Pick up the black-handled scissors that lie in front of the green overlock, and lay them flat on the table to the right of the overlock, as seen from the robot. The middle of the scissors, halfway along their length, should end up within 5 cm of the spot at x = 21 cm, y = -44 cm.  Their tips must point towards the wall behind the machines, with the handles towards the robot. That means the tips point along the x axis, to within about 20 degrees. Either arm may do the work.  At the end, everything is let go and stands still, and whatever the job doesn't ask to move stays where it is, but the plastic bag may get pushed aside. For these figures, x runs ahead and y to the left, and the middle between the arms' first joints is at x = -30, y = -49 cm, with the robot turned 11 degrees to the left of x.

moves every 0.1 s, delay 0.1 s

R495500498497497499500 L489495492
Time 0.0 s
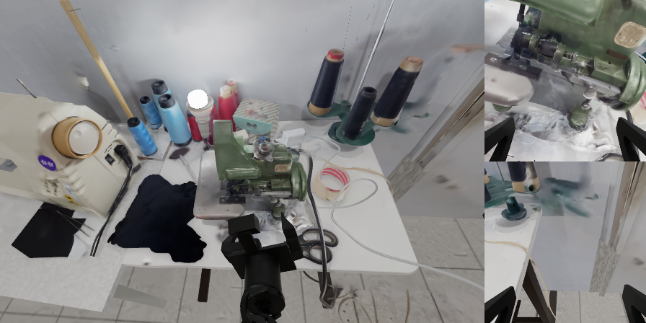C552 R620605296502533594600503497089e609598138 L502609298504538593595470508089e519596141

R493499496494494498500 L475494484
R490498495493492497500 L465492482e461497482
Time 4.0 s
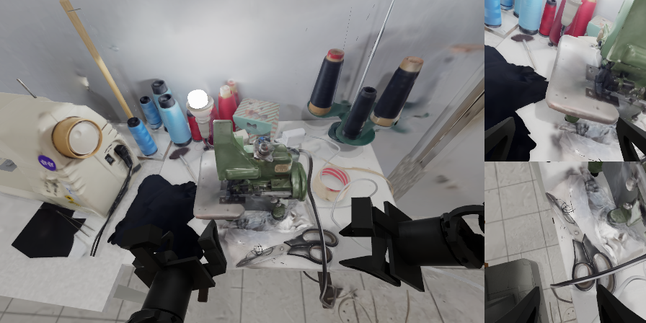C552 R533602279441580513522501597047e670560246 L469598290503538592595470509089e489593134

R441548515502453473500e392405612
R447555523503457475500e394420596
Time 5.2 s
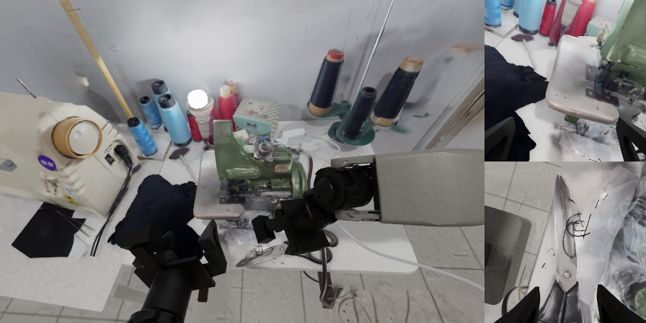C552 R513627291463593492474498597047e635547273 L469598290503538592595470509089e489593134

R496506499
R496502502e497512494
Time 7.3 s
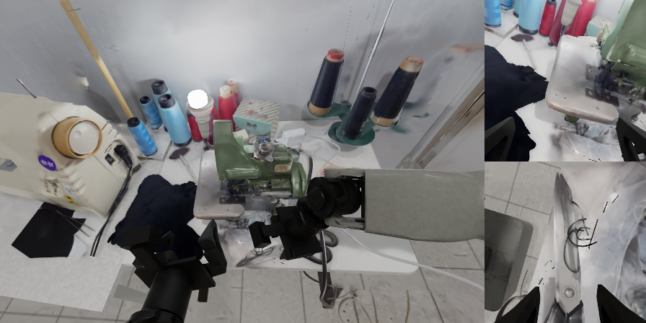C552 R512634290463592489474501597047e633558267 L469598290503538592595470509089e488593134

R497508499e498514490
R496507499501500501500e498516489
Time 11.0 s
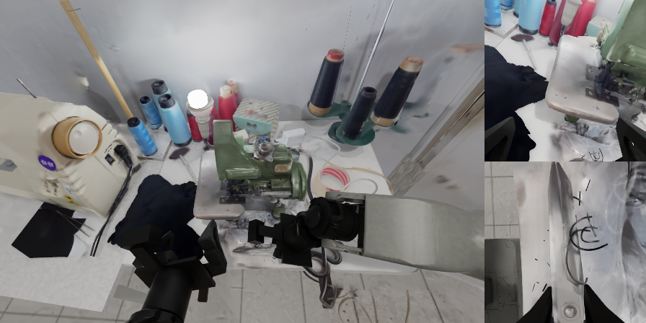C552 R511640291461592505510499599026e633571257 L469598290503538592595470509089e488593134

R502483502499515499490e504472522
R500473502500513500490e504474520
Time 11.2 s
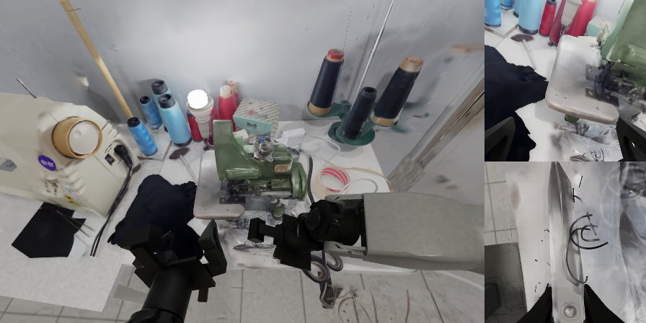C552 R511640289462592507521500598026e634566261 L469598290503538592595470509089e488593134

R499465504500509500490
R498462507501505501490
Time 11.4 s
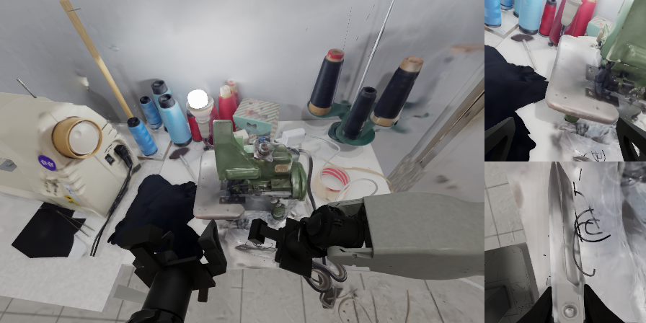C552 R511635288464593509528501596026e634562264 L469598290503538592595470509089e488593134

R498476506
R500489502
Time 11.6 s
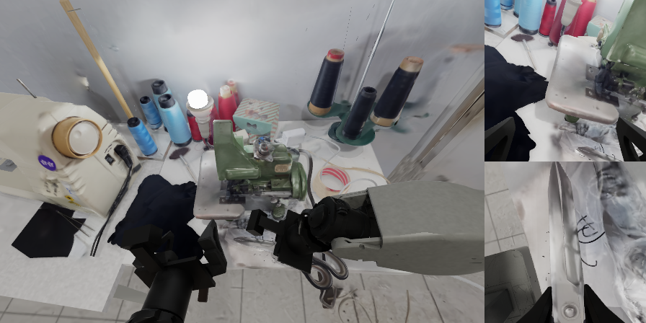C552 R511629290463592512529499596026e635559266 L469598290503538592595470509089e488593134

R500497500
R500498499
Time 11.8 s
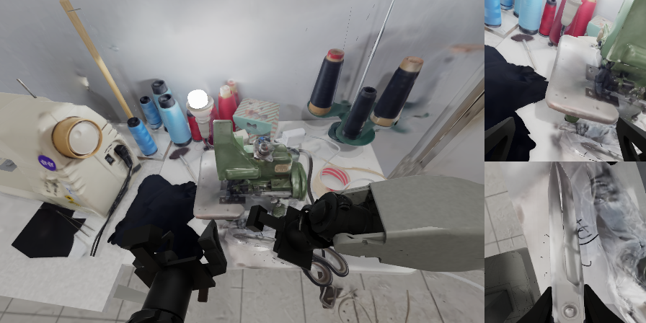C552 R511629290463592512529499596026e635559266 L469598290503538592595470509089e488593134

R500498500
R500498499
hold
R500485498501500504490
R499472497502500509490
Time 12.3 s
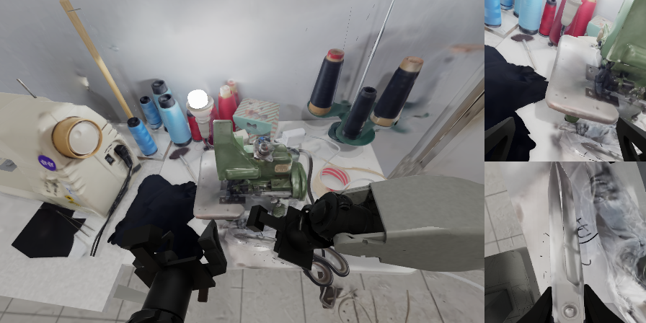C552 R511628289463592512529500596026e637558266 L469598290503538592595470509089e488593134

R503454498504502514490
R508445500505504516490e538484498
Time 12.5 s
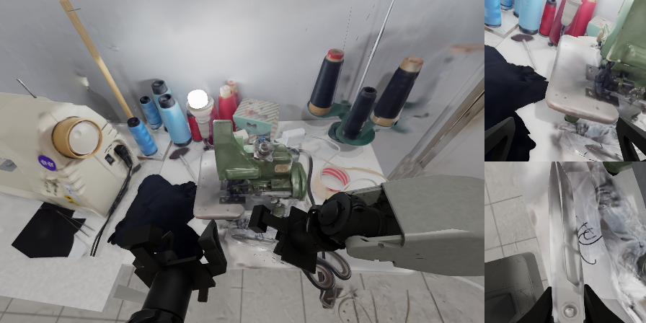C552 R510620288454588514529500596026e641557265 L469598290503538592595470509089e488593134

R525453504505509515490e548486490
R539462511505513512490
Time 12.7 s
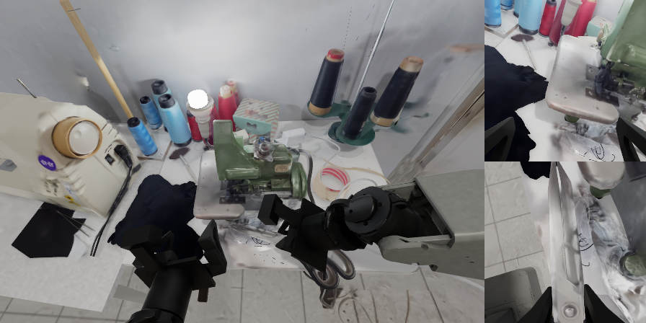C552 R513609288445581519534500594026e649555263 L469598290503538592595470509089e488593134

R546482514504515507490
R546497510501515504490
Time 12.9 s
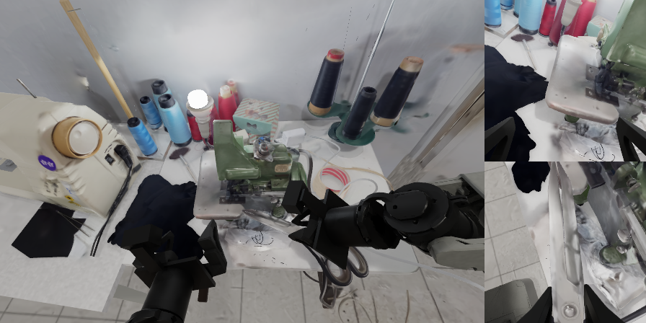C552 R522604292444577529544498590026e658554259 L469598290503538592595470509089e488593134

R540502507500514502490
R522500503500508502490e519497490
